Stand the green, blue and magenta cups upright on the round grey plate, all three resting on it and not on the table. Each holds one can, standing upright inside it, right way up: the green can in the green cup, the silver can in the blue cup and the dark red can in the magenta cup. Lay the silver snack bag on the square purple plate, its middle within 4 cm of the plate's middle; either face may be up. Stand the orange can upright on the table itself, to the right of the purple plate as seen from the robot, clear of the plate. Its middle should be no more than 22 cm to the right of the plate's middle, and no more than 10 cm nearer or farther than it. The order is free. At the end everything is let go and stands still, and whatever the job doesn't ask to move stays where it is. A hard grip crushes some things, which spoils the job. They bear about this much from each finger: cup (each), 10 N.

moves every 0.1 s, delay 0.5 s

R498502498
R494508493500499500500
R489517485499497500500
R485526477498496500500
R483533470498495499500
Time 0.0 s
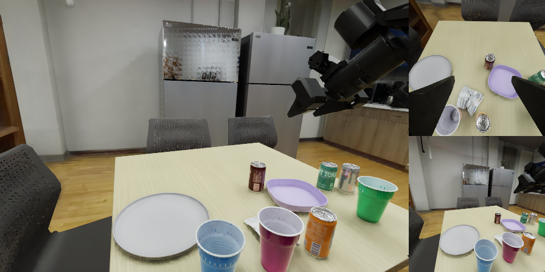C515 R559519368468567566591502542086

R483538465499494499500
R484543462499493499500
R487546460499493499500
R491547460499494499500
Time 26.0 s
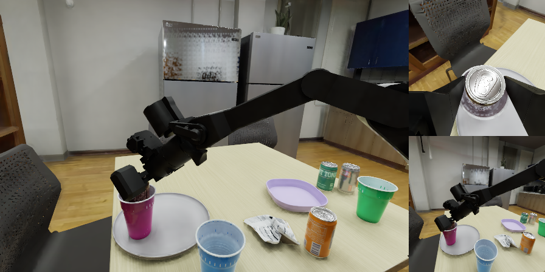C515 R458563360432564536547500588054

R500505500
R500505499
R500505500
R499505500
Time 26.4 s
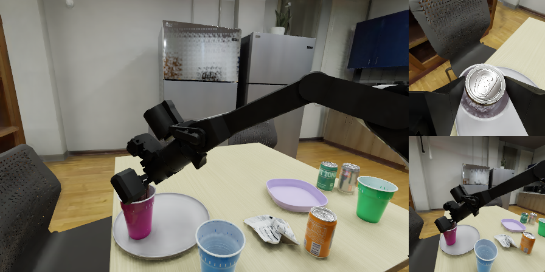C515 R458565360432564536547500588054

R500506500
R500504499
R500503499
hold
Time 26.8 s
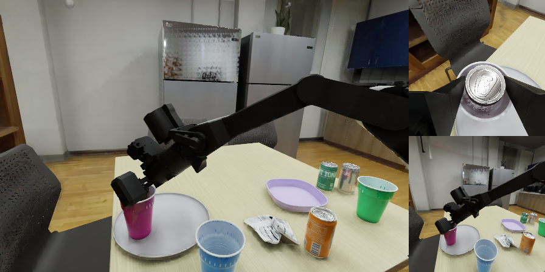C515 R458566360432564536547500588054

hold
hold
hold
R500500501500500500514
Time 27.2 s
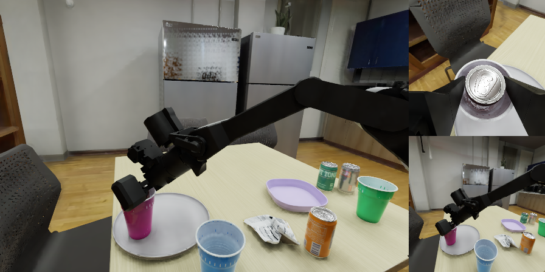C515 R458568360432564536547500588054

R500500501500500500509
hold
R500500499500500500495
R500501500500500500505
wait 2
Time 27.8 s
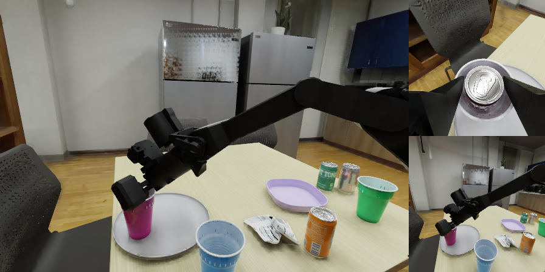C515 R458568360432563536547500588068

hold
hold
hold
R501491499
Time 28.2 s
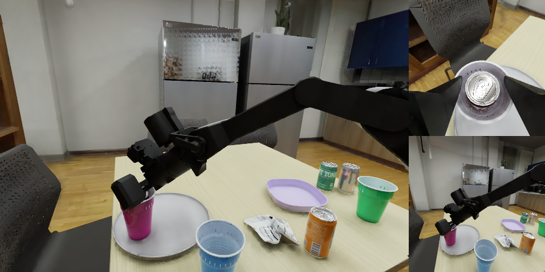C515 R458567360432563536547500588062

R501480499499500499500
R503471503
R506469506500501500500
R506482505
R502493502
hold
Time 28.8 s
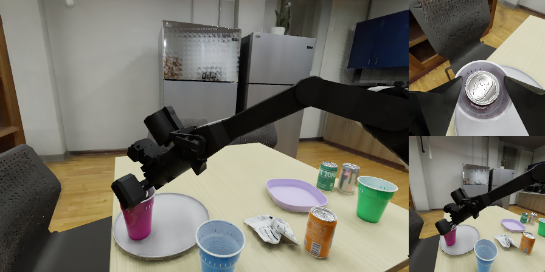C515 R458566360432564536547500588062

hold
hold
hold
R503499504500501501500
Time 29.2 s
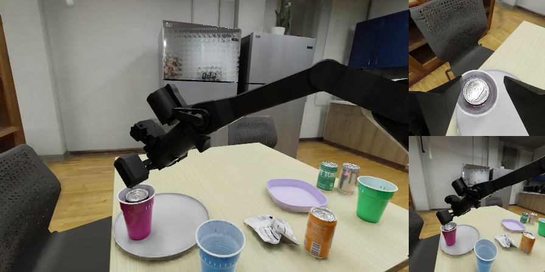C515 R460557362433564537548500588062

R516497516500504501500
R534496533500509500500
R554494548500513499500
R572493557500516499500
R589493561500520500500
R606494559500523500500
R620496551500525500500
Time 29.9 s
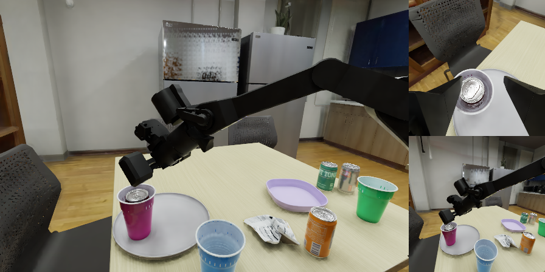C515 R466556368434564540553501585062

R630497539500526500500
R635501524500527500500
R636505509500528500500
R631508493500528500500
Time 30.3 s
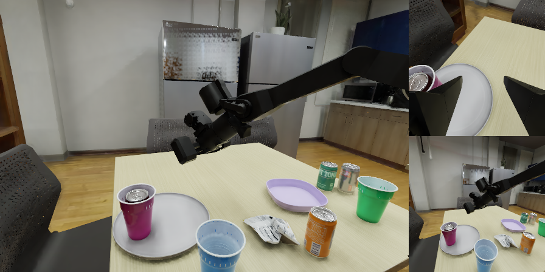C515 R500553391447564556573501568062

R623510478500528500500
R613514466499527500500
R599517457499526500500
R584517454500524500500
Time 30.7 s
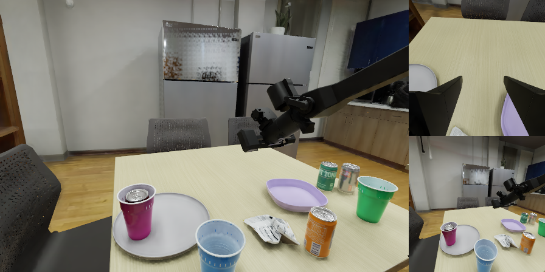C515 R553552402472564572593501536062

R569518453500521500500
R555516456500518500500
R540514462500515500500
R528511471500511500500
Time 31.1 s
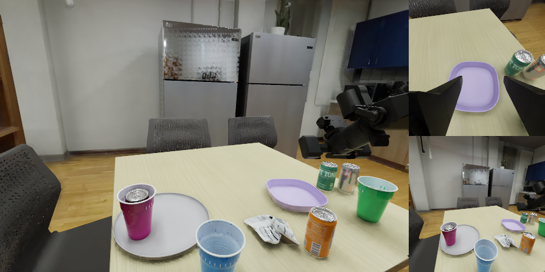C515 R598557390500564577600501499062

R515507483500506500500
R506503493
hold
hold
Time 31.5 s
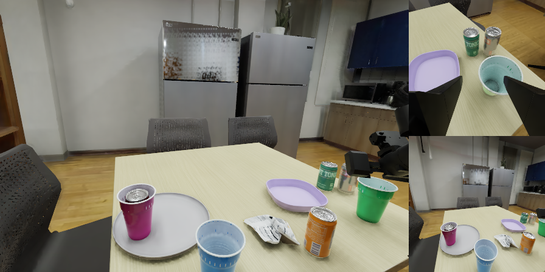C515 R620562374519564574597501475062

hold
hold
R501506502500500500524
R501511503500500500524
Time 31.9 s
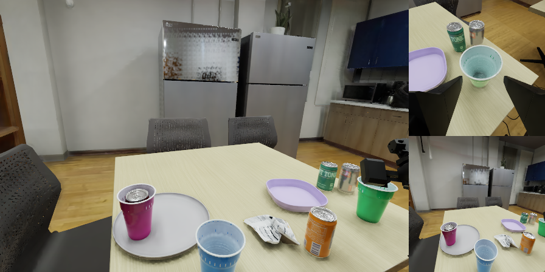C515 R625564368524564573595501468062

R501514504500500500513
R501514504
R502514505
R502514505
R501514506
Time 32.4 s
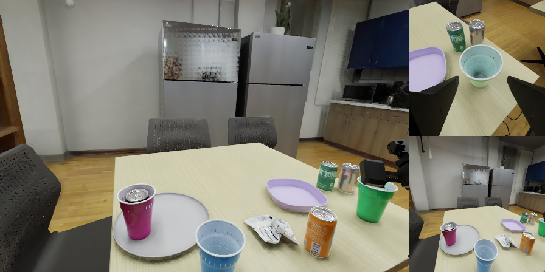C515 R625566369524564573595501468089

R502513506
R501508503
R501507504
R502507506
